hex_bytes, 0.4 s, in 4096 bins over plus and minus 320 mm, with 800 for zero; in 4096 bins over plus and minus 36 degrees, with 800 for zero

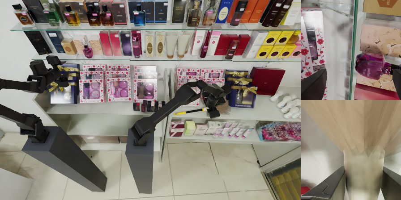R 402 876 635, 12 97 23, 17 20 -96, 26. L -509 604 747, 22 26 94, -4 -96 27, 60. Camera 906, 0 78 63, 100 0 0

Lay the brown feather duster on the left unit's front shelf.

8027F87E6800800800FFF8008008008008008004B7
